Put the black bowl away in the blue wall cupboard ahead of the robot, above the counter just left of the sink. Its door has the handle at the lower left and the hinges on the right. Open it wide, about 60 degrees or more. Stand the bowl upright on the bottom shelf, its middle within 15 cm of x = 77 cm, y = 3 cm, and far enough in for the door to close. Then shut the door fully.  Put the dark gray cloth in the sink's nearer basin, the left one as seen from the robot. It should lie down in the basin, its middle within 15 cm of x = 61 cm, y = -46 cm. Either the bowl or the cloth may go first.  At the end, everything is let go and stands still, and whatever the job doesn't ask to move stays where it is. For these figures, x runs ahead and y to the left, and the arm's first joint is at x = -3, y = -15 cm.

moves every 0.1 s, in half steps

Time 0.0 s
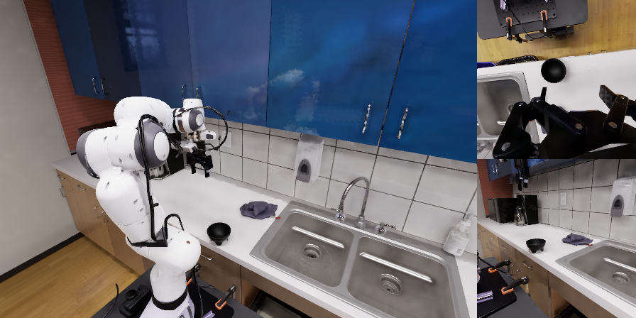C524 R456631495505599488422511562087e429552386

R492464523513496491460
R484426548528492483460
R478390564538490475460
R474368570544490471464
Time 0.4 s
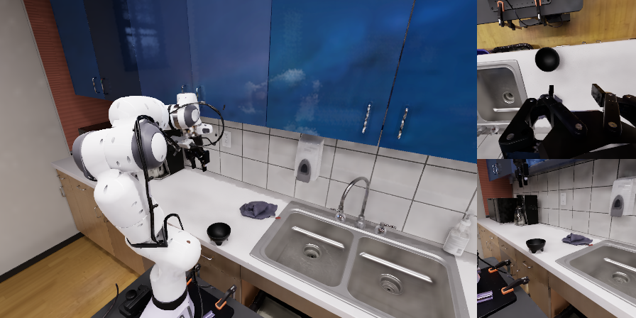C524 R453623503511599502420508560062e428552383

R472362569546490469473
R475364568546490469482
R479368569546490469492
R480370571546490471500
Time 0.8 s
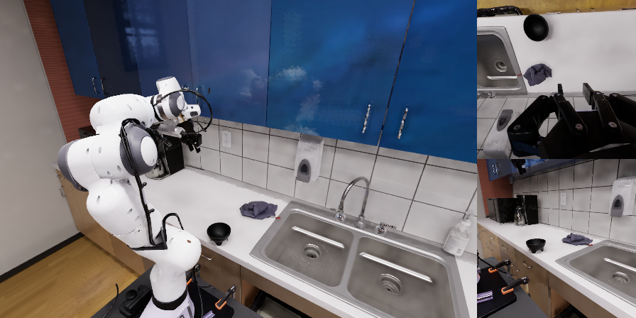C524 R448603514524593527417505556040e424554377

R479372573547490474500
R479372575547490474500
R479372573547490474500
R479370573547490474500
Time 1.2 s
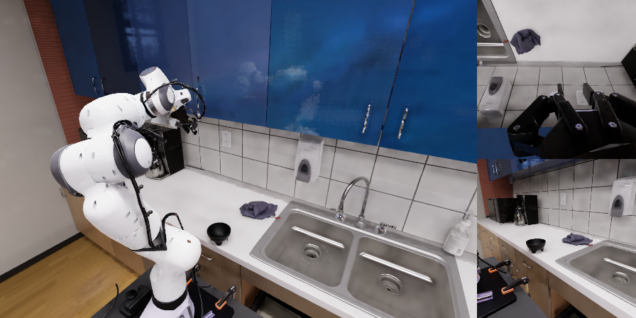C524 R444584526531580551413501550040e422555374

R479370573546490476500
R481370574546490476500
R483370574548490476500
R483370576548490476500
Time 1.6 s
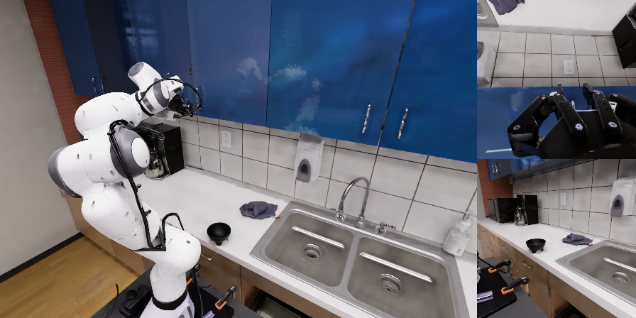C524 R439565537534560572410499543040e420555375

R491408554533494485500
R498446535517498490500
R505472520508502494500
R508482517505502497500
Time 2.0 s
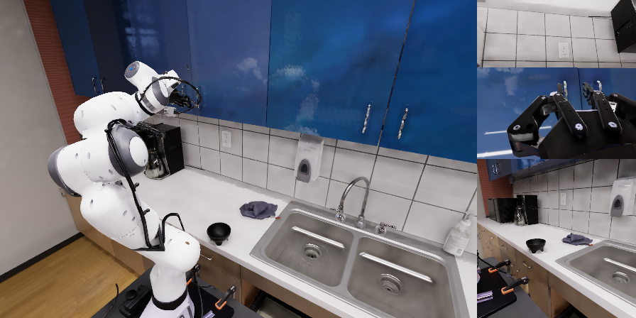C524 R438557541534552579409499541040e419555376

R507486512
R507488512
R506490510
R504494507
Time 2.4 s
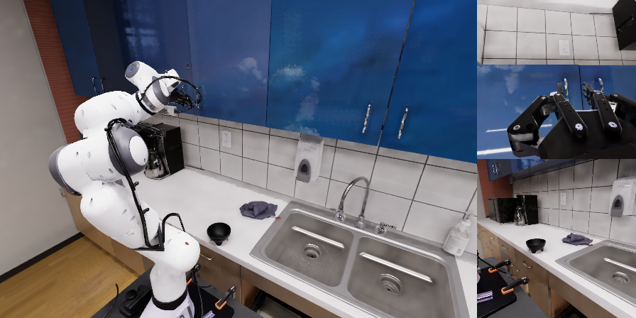C524 R439556542535550579409499541040e419555377

R501496504
hold
hold
hold
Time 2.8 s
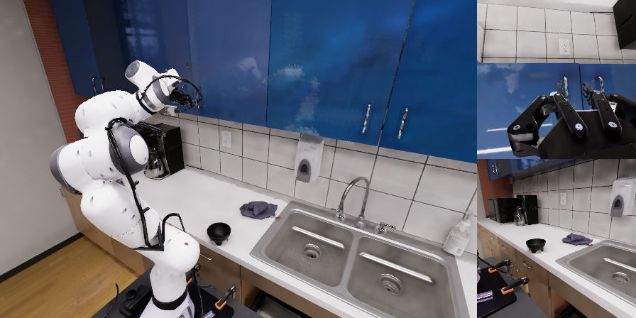C524 R439556543536550579409499541040e419555378

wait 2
R511502522
R521504543
R531504567
R535506581
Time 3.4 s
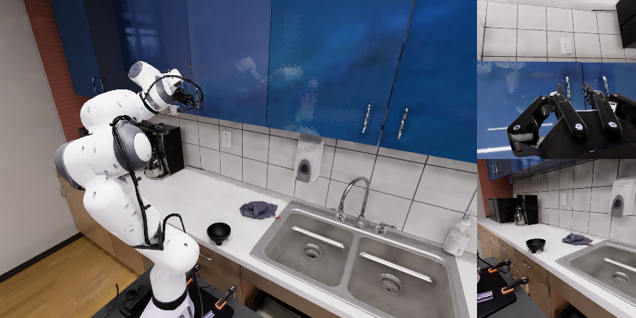C524 R442556547537550579409500542040e420554382

R536504587
R533502588
R526500578
R520498570
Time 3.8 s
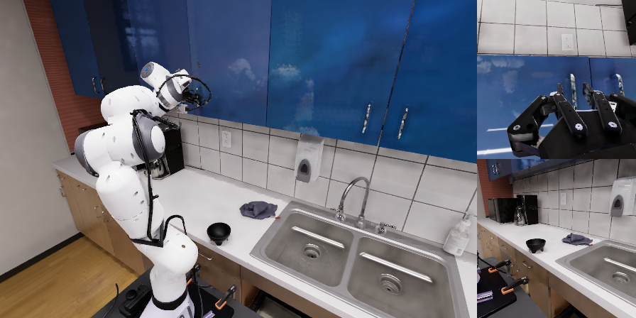C524 R448557558537550579409500542040e426552393

R511498551
R502496536
R496496520500498500460
R493498510498498499460
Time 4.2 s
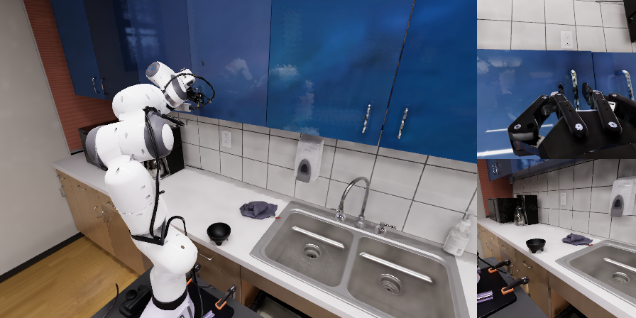C524 R450557564536550579409499542033e429552398

R493500504498500499463
R494502500498500499472
R496504499498500499482
R499504498498500499490
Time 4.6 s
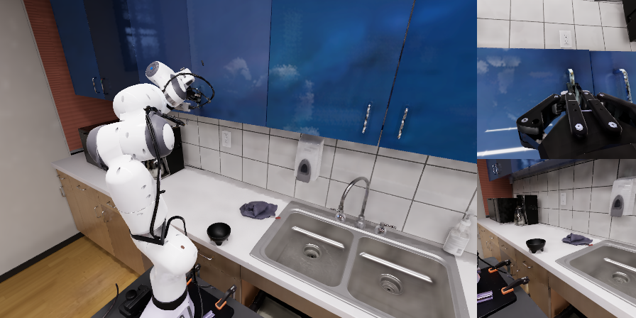C524 R449556564535549579409499541009e429552398

R501504498498500499492
R501504498498500499492
R501504498498500499492
R501504498
R501504498
R501504498
R501504498
R492504483498498499492
R484504468498494499492
R471504442498488499492
R461504418498484499492
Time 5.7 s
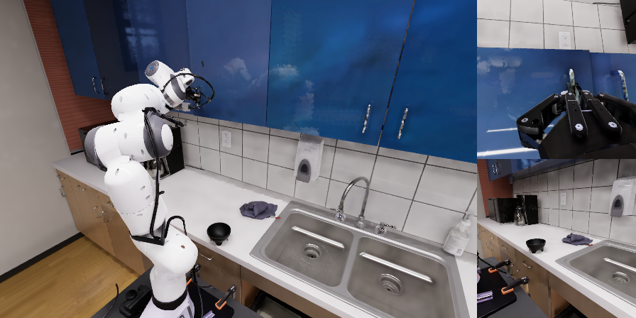C524 R447556562534551579408500539009e428552396

R455504400500482500492
R454504389502480501492
R457504386504480501492
R462504385506478502492
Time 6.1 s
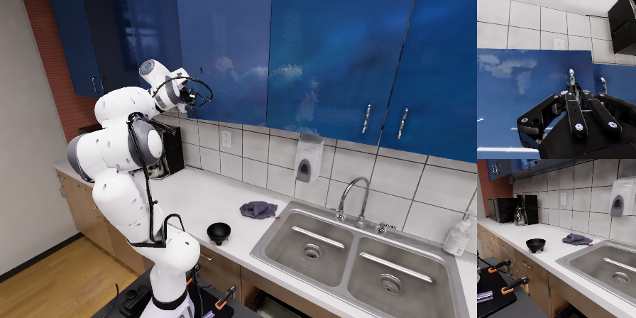C524 R442556549527552581405502531009e425553383

R466504384506478502492
R470504386507478504492
R476504385507478504492
R480504386507478504492
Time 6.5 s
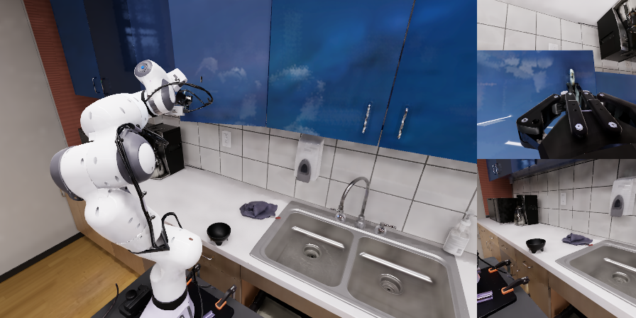C524 R438556535520552583402502522009e425556368

R485504385507478504492
R489504385507478506492
R493504384505480505492
R498504383505480505492
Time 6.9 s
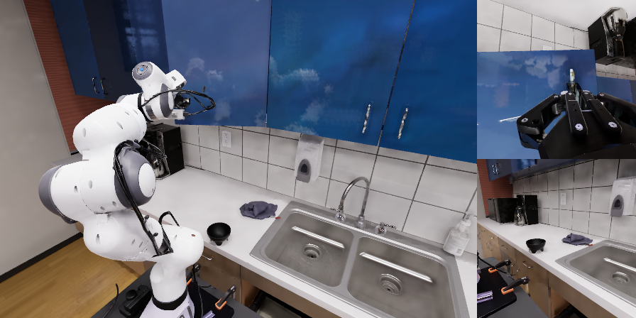C524 R436556523513551585401502513009e429560356

R502504382505478505492
R506504383504478507492
R510504384504478507492
R514504385504478507492
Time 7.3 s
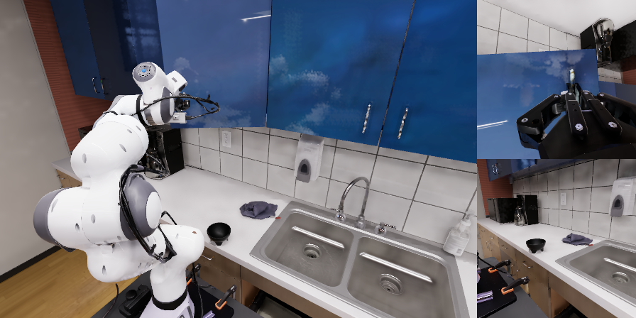C524 R437556506504552586400503503009e435569342

R519504387504478507492
R523504390504478507492
R526504393504476507492
R529504396504476507492
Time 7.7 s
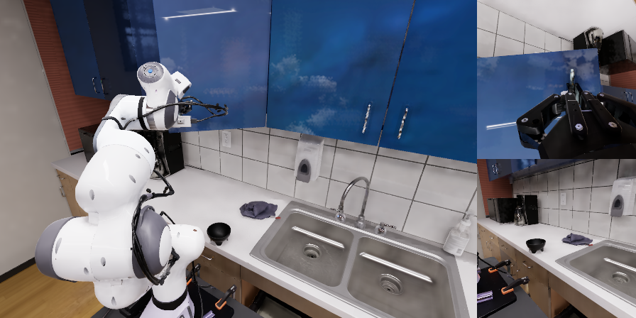C524 R440556492496552585400503494009e442579331

R533504397506476508492
R537504400506476508492
R540504403506476508492
R541504406506476508492
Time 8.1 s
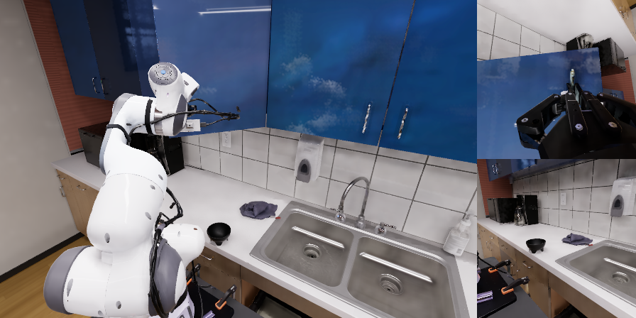C524 R445556477488552584401503484009e448590323

R544504411506476508492
R545504415506478508492
R533504441504482507492
R531504449504484507492
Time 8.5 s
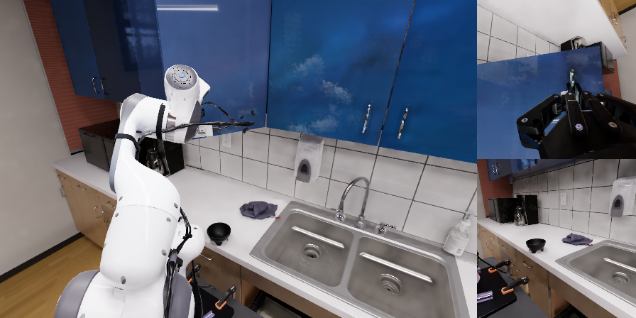C524 R451556466482551584403502477009e452599319

R527504458502484507492
R524504461501484504492
R520504466501484504492
R518504472501486504492e514522494
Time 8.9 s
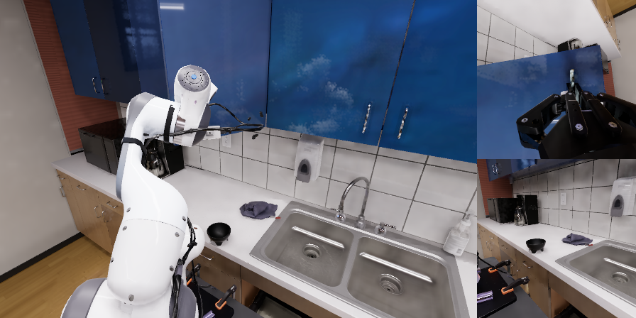C524 R455556460477551583404502472009e454603317

R515504475503488505492e510518494
R512504479503488505492
R512504480502488507492
R511504482502488507492
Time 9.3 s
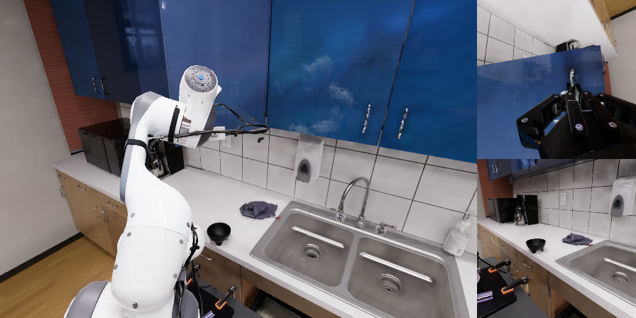C524 R458556457475551582405502470009e454605317

R511504482502488507492e497510497
R509504484502490507492e495506496
R505504489502490507531
R502504492502492507531
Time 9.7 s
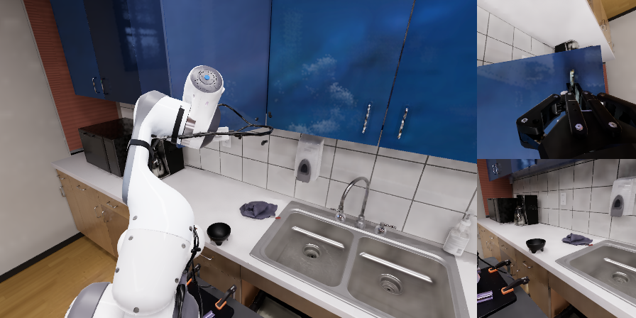C524 R459556455474551582405502468014e454605317

R499504496502494507530
R501500498502494507521
R500500500502494507513
R500500500502494507500
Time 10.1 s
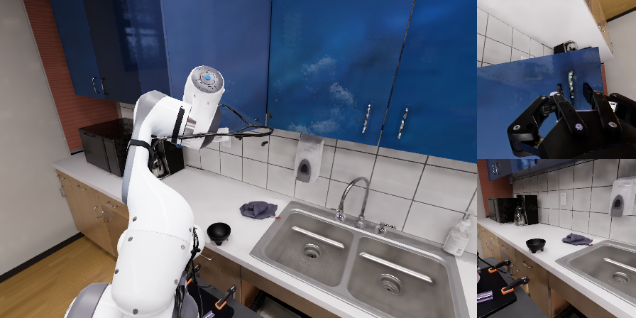C524 R459557455472551581406501467040e454606317

R502500501503496505500
hold
hold
hold
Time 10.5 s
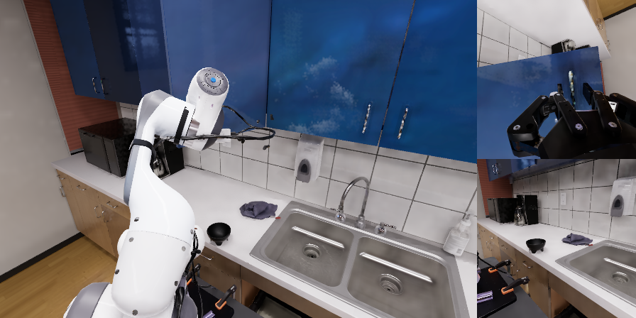C524 R459556454470550581406500465040e454606316

hold
hold
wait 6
R503502476496504499500
R504506449492510498500
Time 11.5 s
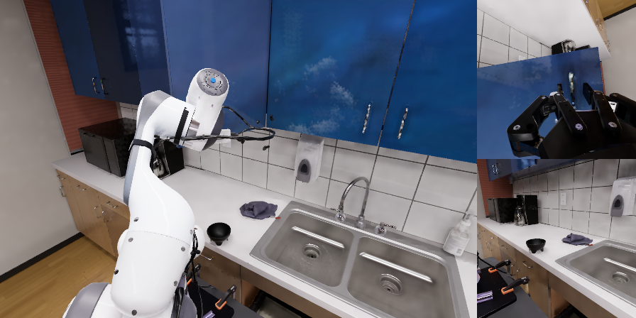C524 R459557454470551581406500466040e452606316

R493516427483522495500
R483522414473532492500
R471526419465542490500e381498495
R466530430461546491500e376486506
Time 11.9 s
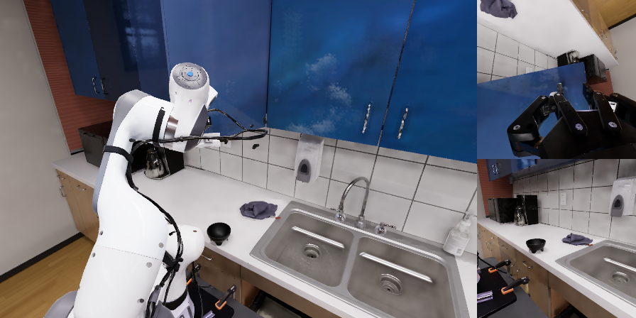C524 R456561443482560578403500477040e441609315

R464530442458548492500
R462528452459548497500
R458524457460546501500
R457520461459546505500
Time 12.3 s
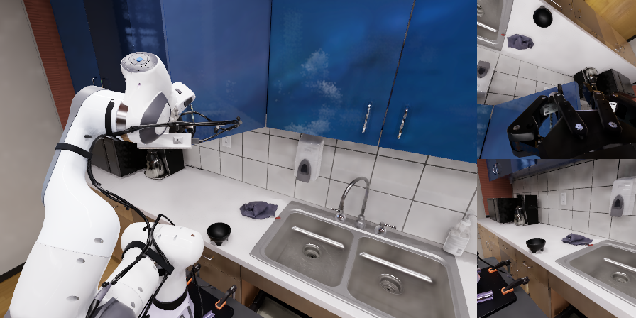C524 R450567436501574567400501500040e425607316

R454518464459546507500
R453516466460546509500
R451514467460546509500
R451514467459546511500
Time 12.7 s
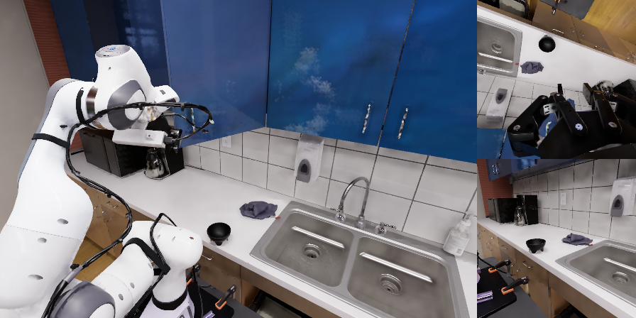C524 R442573431510586550402500520040e416603321

R449514467461548512500
R449514469463548512500
R447520473465550513500
R444524476465550513500
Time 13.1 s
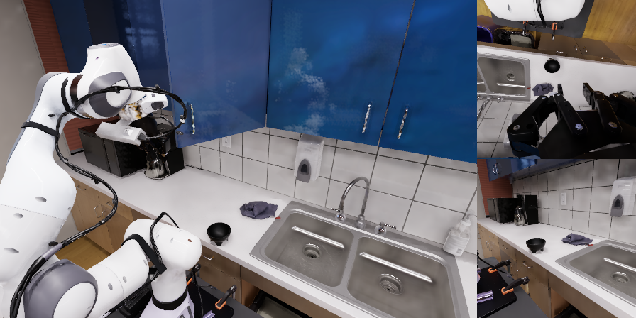C524 R435579427513594531409499541040e407597327

R445534482467552514500
R445542489470554512500
R450554500474552509500
R454564508479550507500
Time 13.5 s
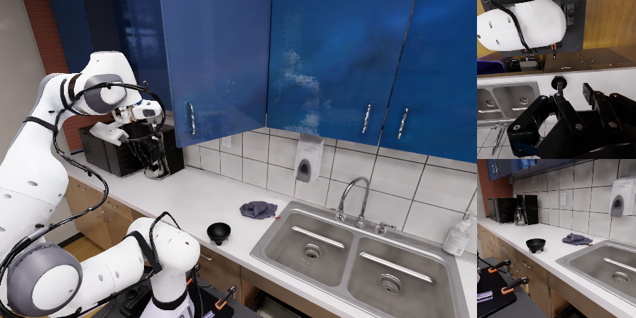C524 R427587427511598514420500560040e399595333

R465556507485540502500
R473562513490536497500
R478566519496534493500
R480574526499532489500
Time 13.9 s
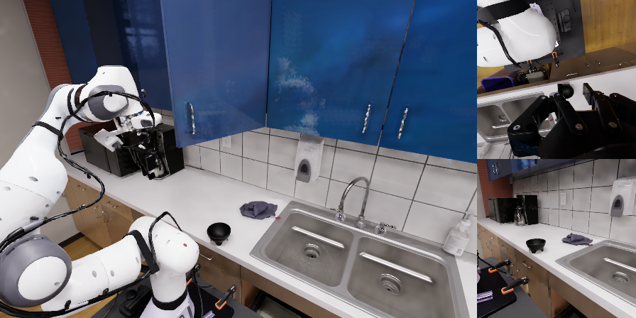C524 R423597431512599505430504572040e393596337

R488578536502530484500e467548499
R494580542506526479500e472550496
R500578546508524477500
R503576549511520476500
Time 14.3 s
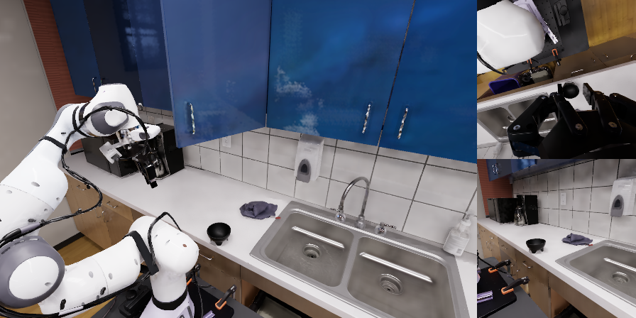C524 R422609439519598504438509578040e389601337

R506574552511518474500
R508572552512516472500e488544490
R513570556515514469500e493540488
R513568556515512469500
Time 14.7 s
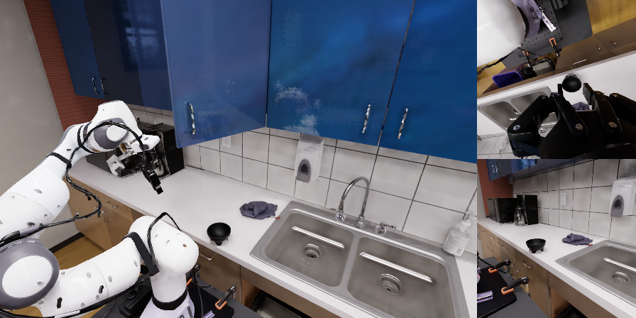C524 R424621448531595506444513582040e386605338

R511568555515510469500
R511566555515508469500
R513564558517508468500e507522483
R513560558518506466500e511514484
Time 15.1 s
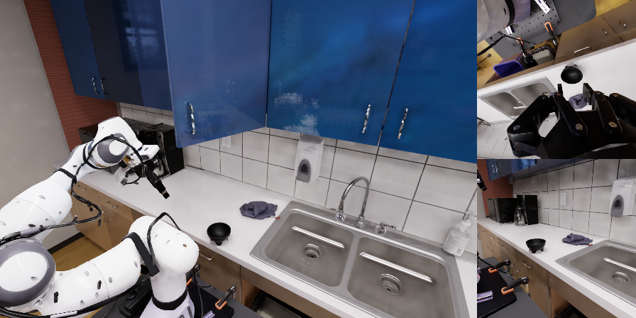C524 R427632458544589509448517584040e384609339

R513562558517504468500
R508564558517504469500
R508564560516504471500
R510564561514504471500e490494512
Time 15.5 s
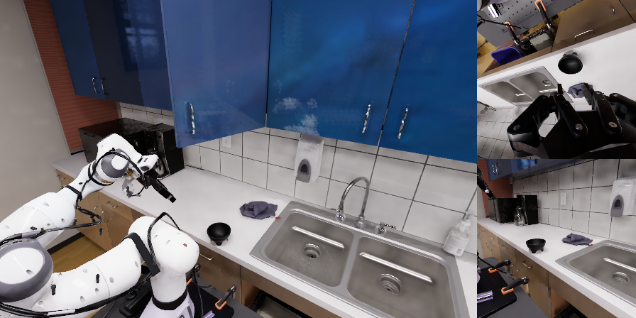C524 R431642466557581515452518586040e382611339

R513562564514504473500e483490522
R513562566513502475500
R514564568513502477500
R516566569513502477500
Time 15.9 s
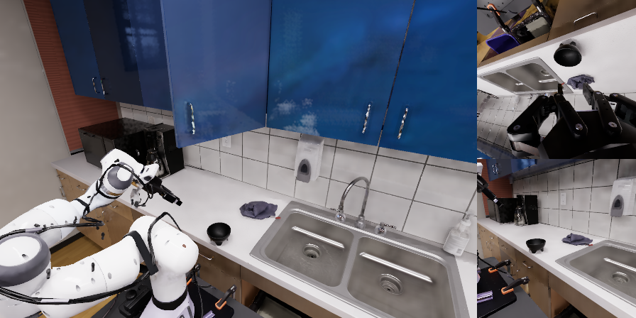C524 R435652475567572518455520587040e379611344

R516564567511502476500
R518566568511502476500
R518566568512500479500
R516566567512500480500
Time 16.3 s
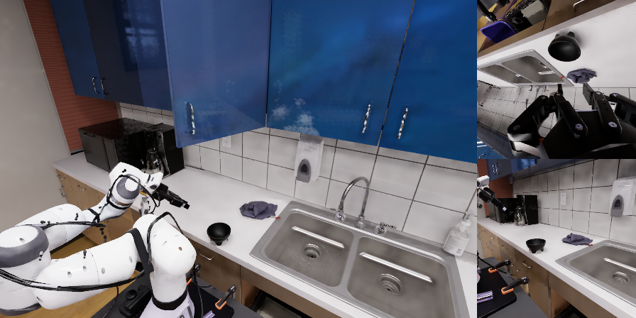C524 R442662484575563520458521588040e372614352

R517566565509498482500
R516566567509496484500
R516566567508496486500
R523568565507494490500
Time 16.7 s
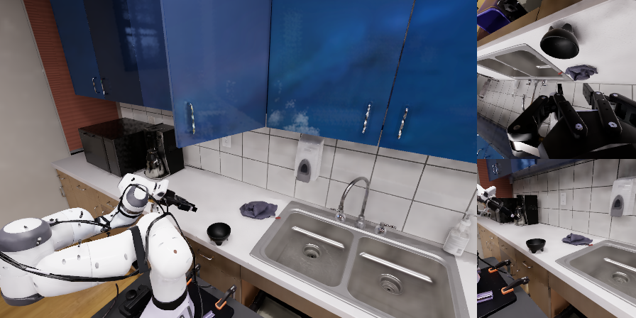C524 R449672491580556522459523589040e366618363

R524566561505492491500
R524560555504492493500
R512550545504492495500
R506542539501492498500
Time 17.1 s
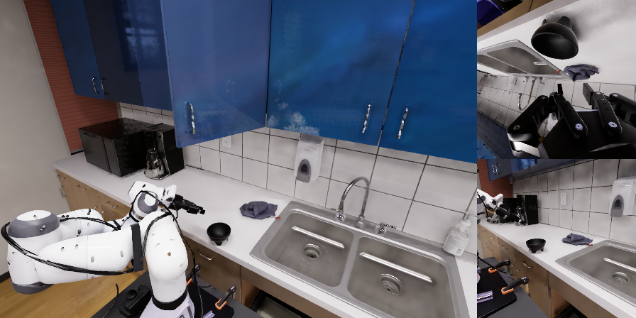C524 R457679497582551524459524588040e362621374

R499536533500490500500
R496532528498490501500
R495530526497490503500
R491528524497490503500
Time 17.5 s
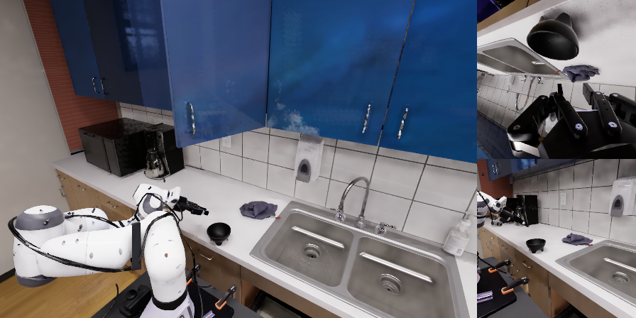C524 R461682499582551525458525587040e361621379

R490526522497490503500
R488526521497490503500
R488524521497490503500
R488524520497490503500
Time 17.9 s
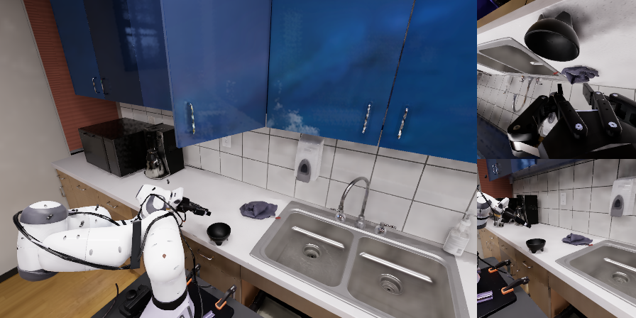C524 R463684500582552526457526586040e360620383

R484520518498492501500
R481518517499492502500
R477514516499492502500
R473514515499492502500
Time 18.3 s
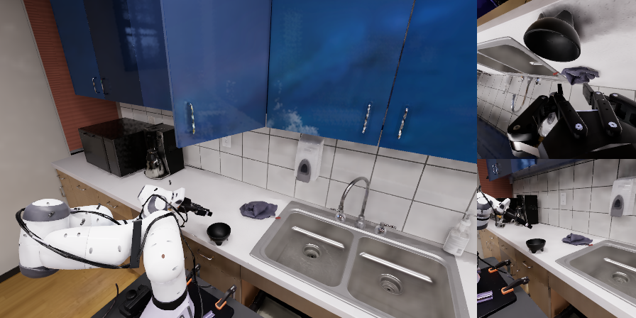C524 R464685500582552526456526586040e360619385

R473514515499492502500
R473512515499494502500
R476510512
R483506510
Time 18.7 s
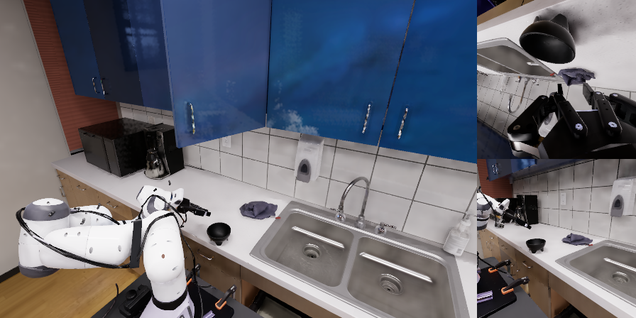C524 R462686502581552527454526585040e360619384

R490504506
hold
hold
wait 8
R516520501
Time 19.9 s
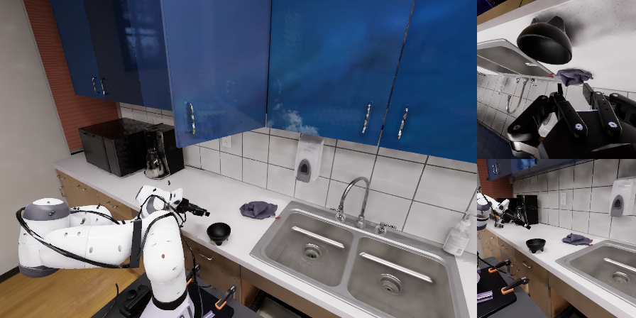C524 R461687502580553528454526585040e360619385

R531540502
R543558508
R547564511
R534550512
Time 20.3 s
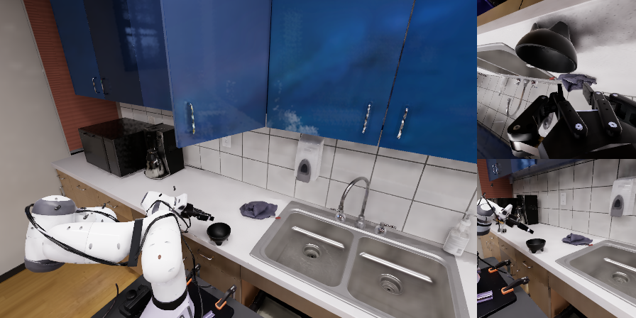C524 R467695502581552527454527585040e360621392

R525544513
R517538513
R513536512
R511534512
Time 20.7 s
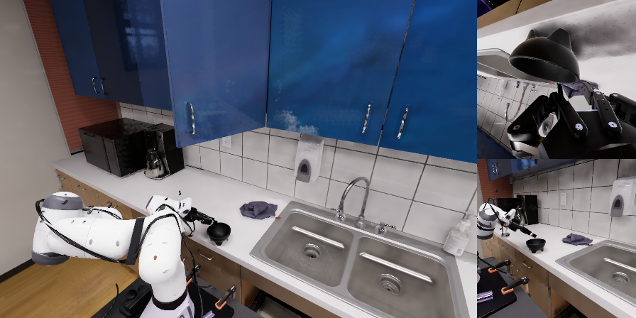C524 R470701503581553527454527585040e360622399

R507522510
R506518510
R506514510
R506516510
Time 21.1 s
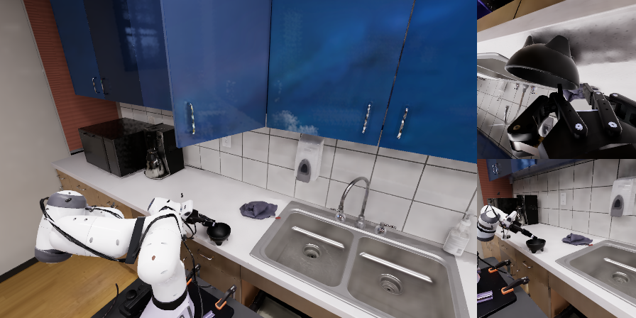C524 R471704503580553526454527585040e360623401

R507516510
R509516511
R509514511
R507508510
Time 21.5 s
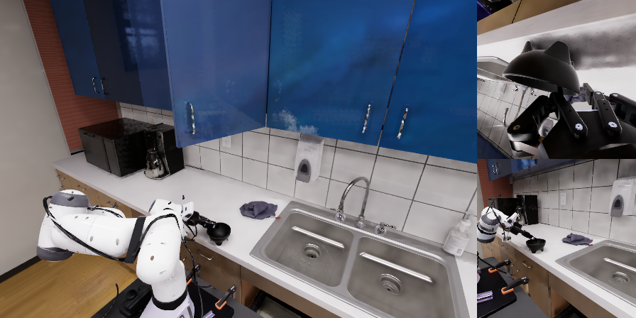C524 R472707503580554526454527585040e360623403

R505502512
R505498512
R503498511
R503498511502496499461
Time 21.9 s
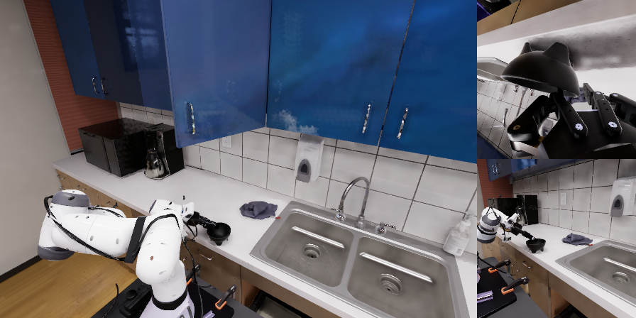C524 R472707503580554527454526585038e360623404

R504498509502498499461
R505498505501498498463
R503498505501498498473
R501498502501498498482
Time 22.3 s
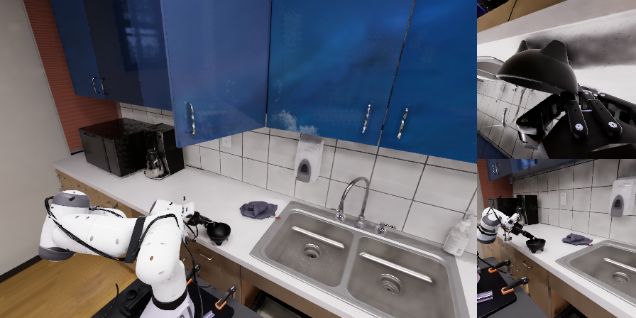C524 R472707504580553528454525585010e360624405

R500500500498498499491
R500500500498498499491
R500500500498500499491
hold
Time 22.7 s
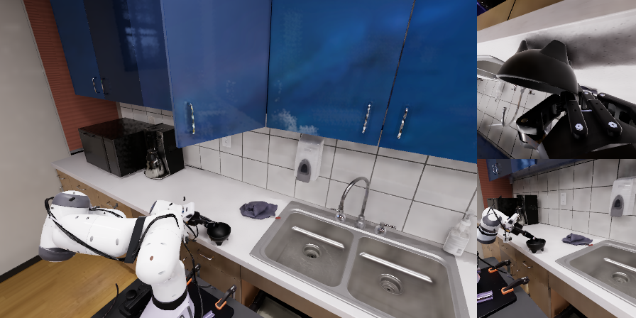C524 R472707504580552528453526585010e360624404

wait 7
R501476498
R501454498
R498416501
R494386500499498502491
R487360496
